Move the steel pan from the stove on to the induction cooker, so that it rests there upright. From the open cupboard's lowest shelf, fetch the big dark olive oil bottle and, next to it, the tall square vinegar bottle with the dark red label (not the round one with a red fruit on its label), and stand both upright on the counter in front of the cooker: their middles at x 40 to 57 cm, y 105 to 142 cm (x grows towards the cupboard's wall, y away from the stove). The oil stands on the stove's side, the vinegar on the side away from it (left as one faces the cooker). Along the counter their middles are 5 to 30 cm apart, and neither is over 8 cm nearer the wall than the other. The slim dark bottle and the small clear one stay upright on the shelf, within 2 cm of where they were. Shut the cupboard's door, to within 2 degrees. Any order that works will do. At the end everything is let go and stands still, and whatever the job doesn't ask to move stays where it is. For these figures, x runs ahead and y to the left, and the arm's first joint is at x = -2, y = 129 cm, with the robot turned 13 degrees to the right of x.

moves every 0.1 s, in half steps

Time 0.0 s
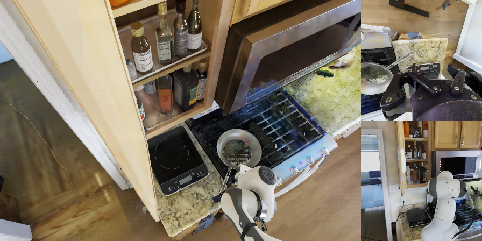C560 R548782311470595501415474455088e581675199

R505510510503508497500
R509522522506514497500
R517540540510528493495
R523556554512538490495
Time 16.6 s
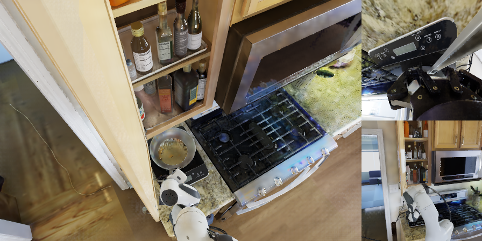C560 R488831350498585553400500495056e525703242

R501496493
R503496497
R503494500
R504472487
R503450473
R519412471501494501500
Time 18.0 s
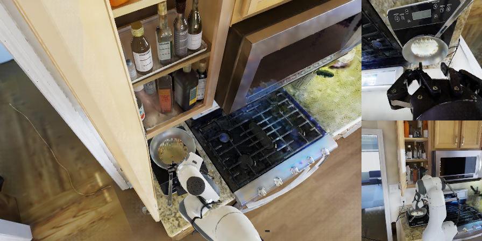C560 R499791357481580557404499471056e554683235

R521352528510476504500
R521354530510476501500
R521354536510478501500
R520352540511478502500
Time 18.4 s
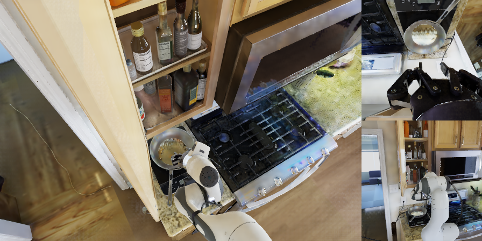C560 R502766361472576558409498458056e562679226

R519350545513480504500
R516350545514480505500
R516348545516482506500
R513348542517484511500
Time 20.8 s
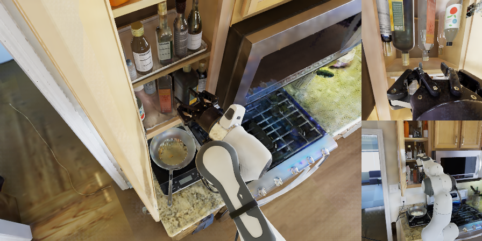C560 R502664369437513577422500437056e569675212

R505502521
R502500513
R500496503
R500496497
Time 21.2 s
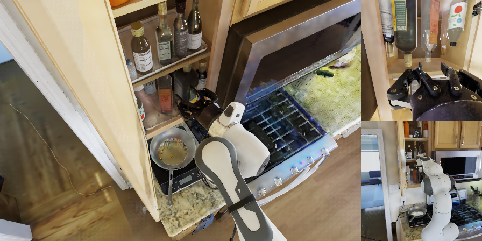C560 R502665372439513578421500438056e568676215

R501496496
R501500496
R501502496
R501502496
R501502496
R501502496
R501502496
R501502496
R489504512
R476504529
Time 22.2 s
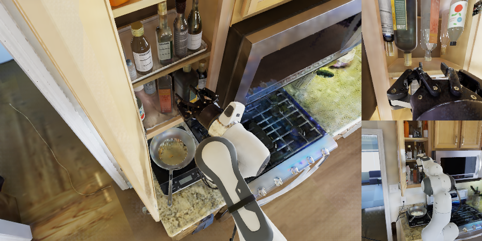C560 R502664372439512578421500438056e568676216

R457506553
R442506574
R449504570
R448502577
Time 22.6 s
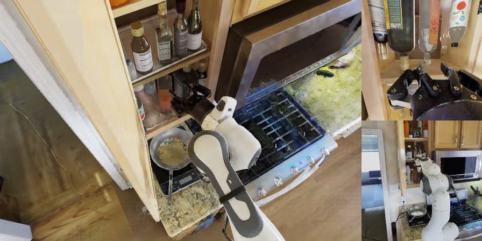C560 R496666378438512577422500437056e564677222

R449498578
R448494580
R448492580
R451494577
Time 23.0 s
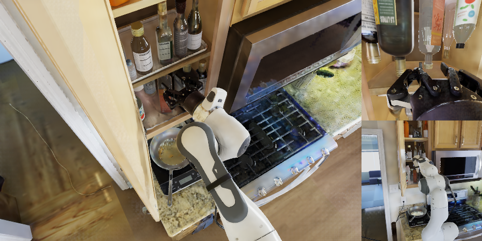C560 R490666385437513577423501437056e560680230

R456494571
R468492558
R475492550
R479492543
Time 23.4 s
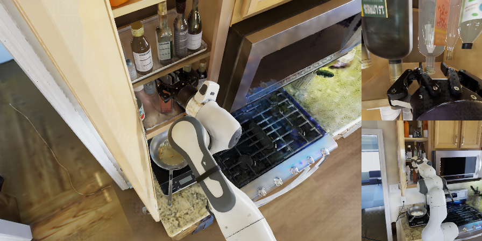C560 R485667392438513577422501437056e556684237

R486492533
R490494526
R494496521
R498496517
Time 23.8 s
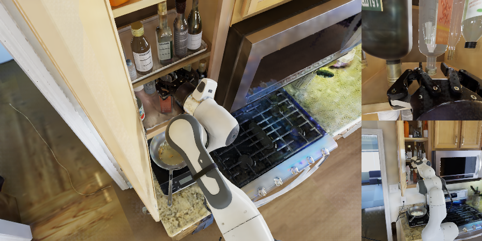C560 R483666394438512577422501437056e554686240

R499498516497504500460
R498500514499502501460
R497502509499502501460
R497502506499502501460
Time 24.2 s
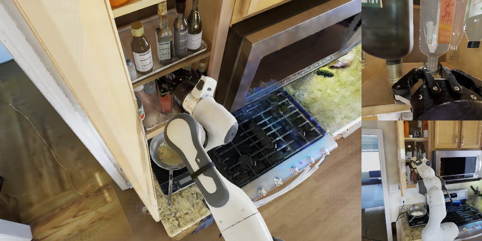C560 R483666396439512578422501438031e553687241

R500500503499500501468
R500500500499500501469
R501500499499500501469
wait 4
R498488496
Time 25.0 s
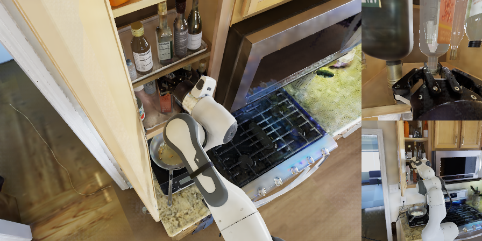C560 R483666396439512578421500438031e553687242

R497474492
R495474490
R492474485
R494474486
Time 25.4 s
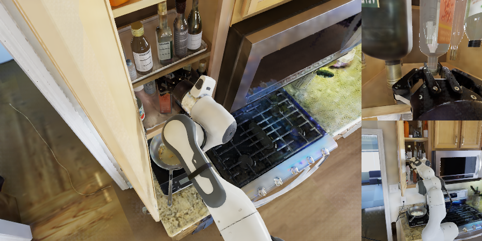C560 R483666396439514578421499439031e553687242

R497474486
R500474489
R501476490
R501474490
R501474490
R501476490
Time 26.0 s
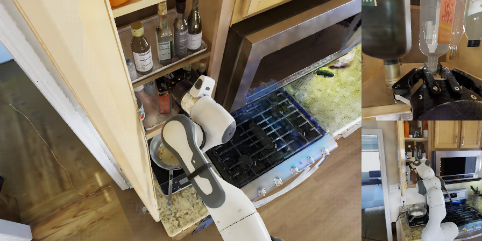C560 R482665396439514578421499439031e553687242

R501478490
R501482490
R501490493
R501496496
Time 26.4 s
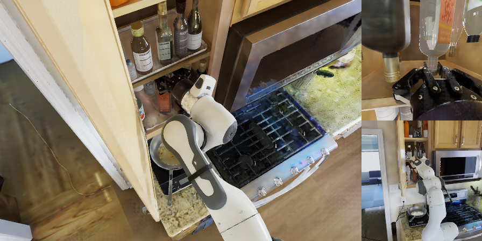C560 R482662395439512578421499439031e553687241

hold
R500506500
R500506500
R500506500
R500506500
R500506500
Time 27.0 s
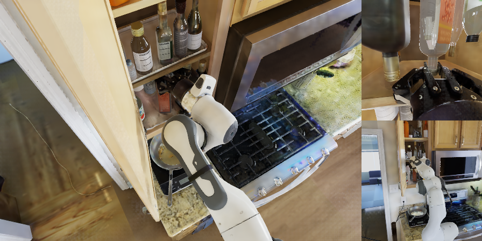C560 R482662395439512578421499438031e553687241

R500504500
hold
hold
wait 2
R513500477
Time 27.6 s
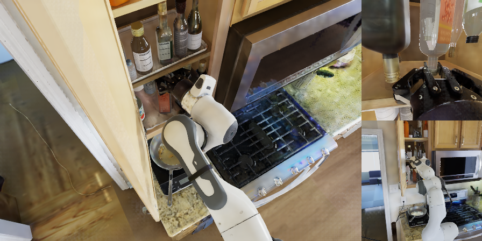C560 R482663395439513578421499438031e554686240

R527500454
R541498429
R552496409
R554496400
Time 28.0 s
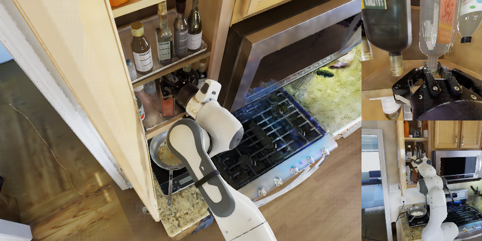C560 R486662390439513578421499438031e556683235

R555500393
R557506392
R555510393
R555514393
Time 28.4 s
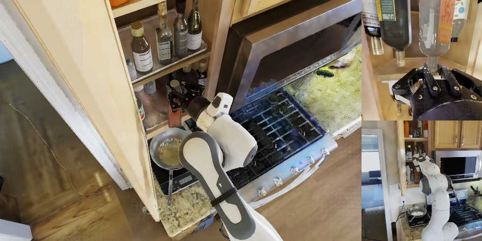C560 R494661375438513578422498438031e564677220

R555516393503498497490
R554518397
R549532401503492497490
R545548405501486499490
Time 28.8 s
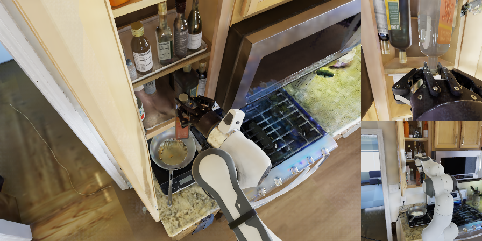C560 R501663363437513577422499437031e572675208

R539560408501478499490
R532574418503472500490
R526580428503468500490
R516584436504466501490
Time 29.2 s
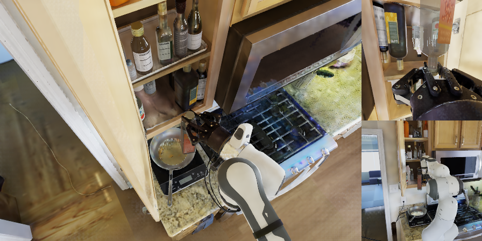C560 R506675353428515568431499428031e579675199

R510560452504474501490
R504558455506474503490
R502556453507470504490
R502564450506466505490
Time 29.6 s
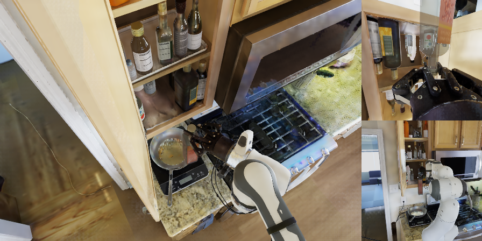C560 R507687347419516557442499418031e582676197

R504548460506474505490
R507548460506474505490
R504550457507472507490
R504558455506468508490
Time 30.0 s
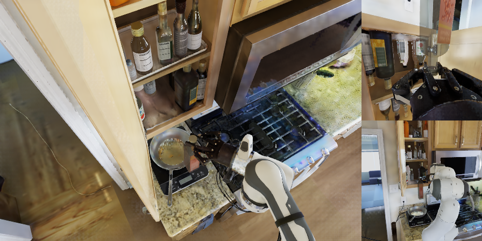C560 R508697342413516547453499412031e584676197

R506544464505476507490
R506548467506478505490
R503554470506476505490
R502566466506472503490
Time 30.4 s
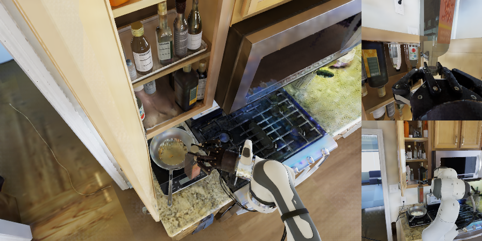C560 R510708335407514533466498406031e586676198

R502554477506478503490
R503562479504480501490
R503564479504480501490
R503572473504478501490
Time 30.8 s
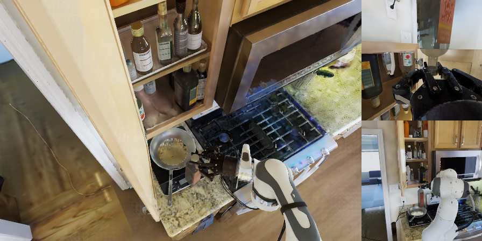C560 R511718332404514525475498403031e585676201

R502556480506482503490
R504560481506484503490
R502562480506484503490
R503572476504484504490
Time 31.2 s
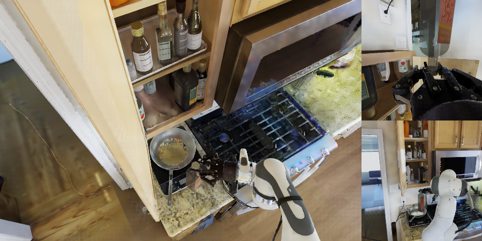C560 R512730327402514516484498401031e583675206

R504556481503488503490
R505562483503490503490
R505564483506490503490
R506572479506490503490
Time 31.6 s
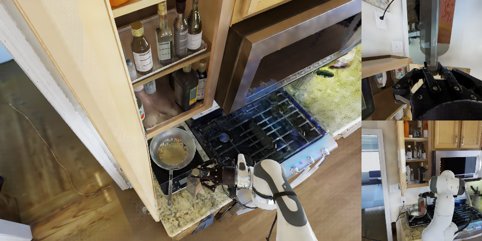C560 R512742324402514511488498401031e581676211

R505556483504492504490
R505562483504492504490
R505564483504492504490
R506572481504492504490
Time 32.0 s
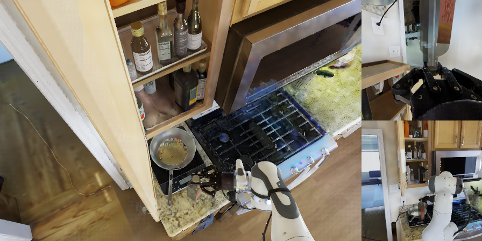C560 R513753321401515507492498400031e578676217

R507556487504494504490
R505560488503496506490
R507564490505496507490
R507570490505496507490
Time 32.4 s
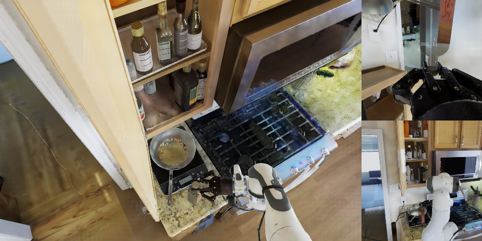C560 R514765317401516504496498400031e574677223

R507578493506498508490
R507584498506500508490
R507574504505502510490
R506568508505502510490
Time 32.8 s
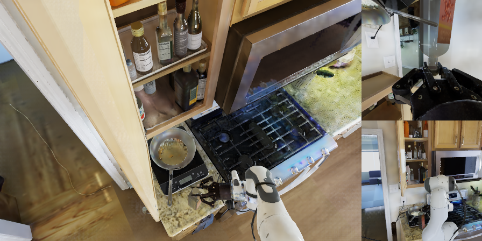C560 R514777315401516501498498400031e570680232

R505558513505504510490
R503548517505504510490
R502536521506504508490
R501526523506504508490
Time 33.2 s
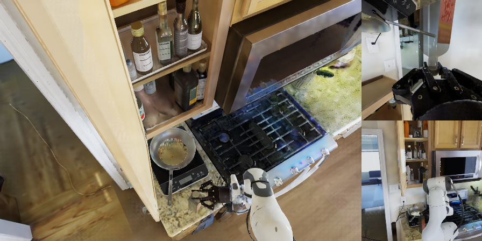C560 R515789314401516501498498400031e565684240

R498518523506504508490
R498510523505504510490
R498506520505504510490
R499504518505504510490
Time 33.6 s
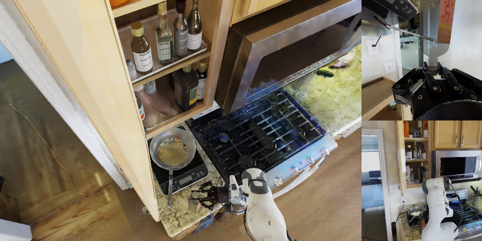C560 R515793314401516501498498400031e563686244

R499504518505504510490
R501502517505504510490
R499500518506504508490
R501496517506504508490
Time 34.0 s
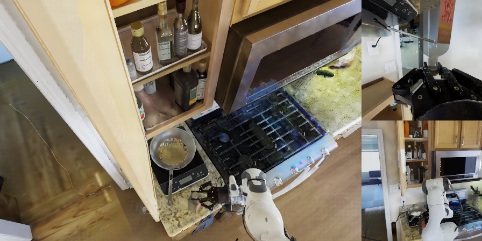C560 R515795314401515501498498400031e562688246

R501496517505504507490
R501496517505504507490
R501496517505504507490
R501496517505504507490
R501496514505504507490
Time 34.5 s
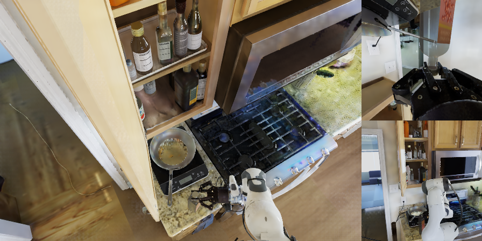C560 R515795315401515502498498400031e562688247

R502496513503504506490
R500496508
R500496506
hold
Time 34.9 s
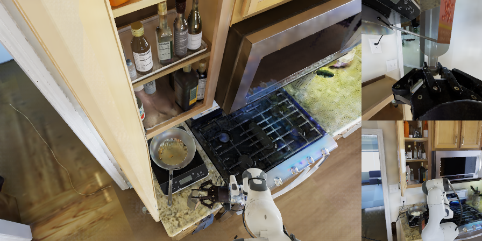C560 R515795316401513503497499400031e562689248

hold
hold
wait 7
R499498499500500500540
R499498499500500500540
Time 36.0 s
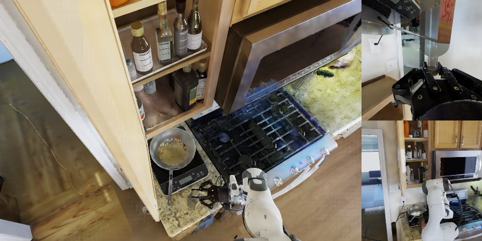C560 R515795317401512503497500400031e562689248

R499498499500500500540
R504508498500500497534
R504516496498500496525
R504520496497500494515
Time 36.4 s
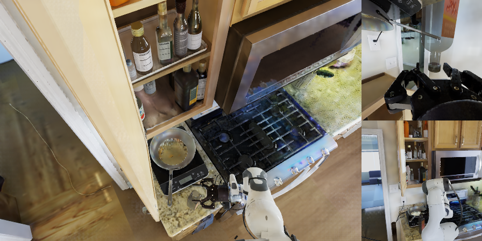C560 R514792317401510503497501400072e562688247

R504520496497500494506
R504520496
R504516496
R501512496
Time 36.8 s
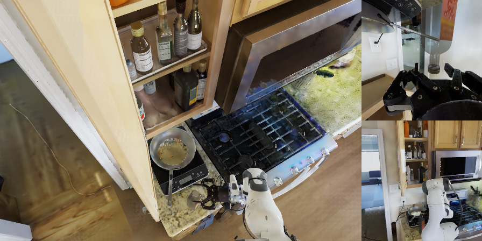C560 R515793317401512504496500400075e562688247

R501508496
R500504497
hold
hold
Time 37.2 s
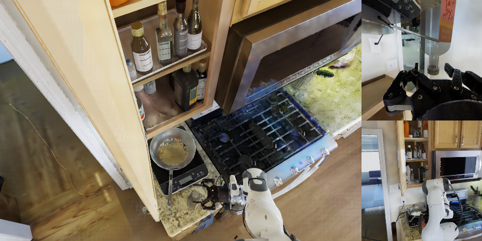C560 R515794317401512504496500400075e562689248

R504476498
R511452500
R519410506500502500500
R526372513500508500500
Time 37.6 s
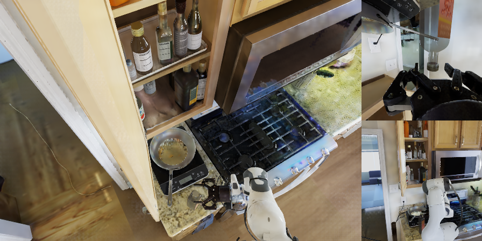C560 R516791317401513503497499400075e564687244

R525344526501516499500
R521330533501524499500
R516328536500530497500
R510330534499534499500
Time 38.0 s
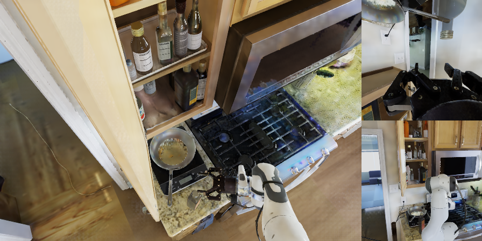C560 R520770326402516514486500401075e573679228

R508336532499536499500
R505340532499536499500
R501344537497536500500
R499348540499536501500
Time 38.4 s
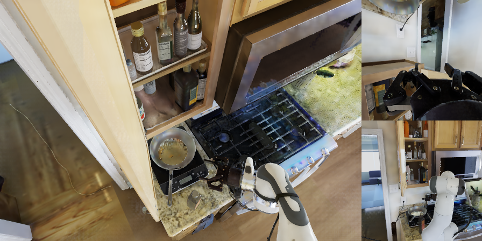C560 R522748334407520531469501405075e582676210

R498350547497536503500
R496350554499536504500
R492352561500536506500
R491356565499534507500
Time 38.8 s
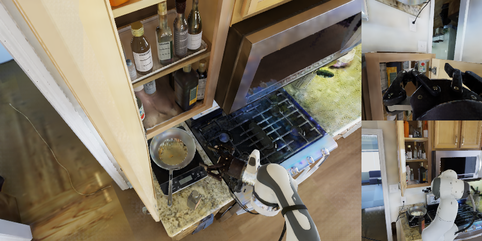C560 R523726342414521547452502412075e585676199

R487360570499534507494
R486362574500532508494
R485364578500532508493
R482366581502532510500
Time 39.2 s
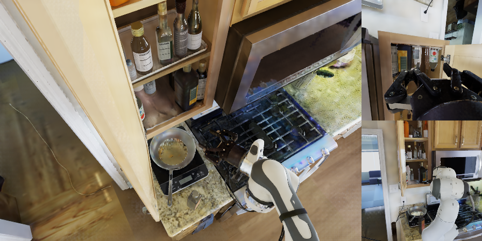C560 R523705351423519561438503422067e584676198

R479370587502532510495
R477376593500530508500
R474380599500530508495
R474382601500530508500
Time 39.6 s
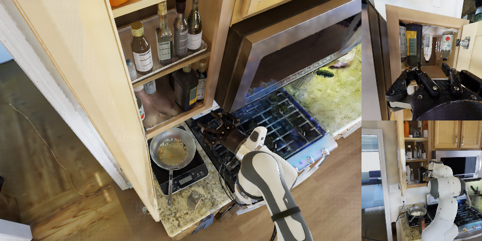C560 R522685361434515573426502433061e580675202

R474386601500530506495
R474388601500528506500
R476408587499524504500
R479428576499520504500
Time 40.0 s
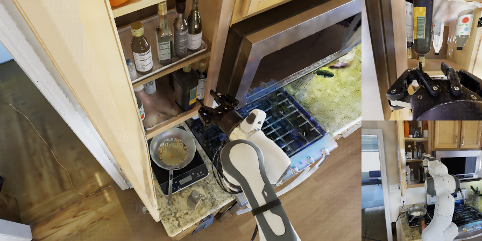C560 R520669371443513581418501442057e574675209

R484462559500512503500
R489486541499506501500
R491502530
R494506521
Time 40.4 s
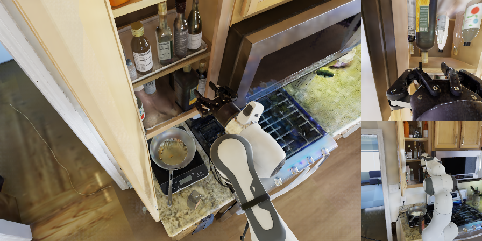C560 R519664376447512584416501446057e571675214

R495506517
R495508514
R493508513
R493506510
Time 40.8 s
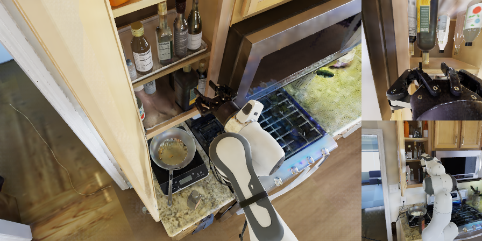C560 R519664378447512584415500447057e570676215

R495504506
hold
hold
R500498494
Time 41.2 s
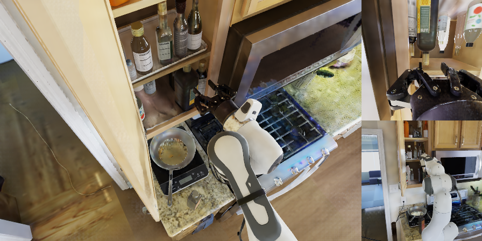C560 R518665379447513584415500447057e570676216

R500498494
R500500494
R500500494
R500500494
R500500494
R500500494
R500500494
R489502515500506500500
R479504532500512500500
R467506559500522500500
R456508585501528501500
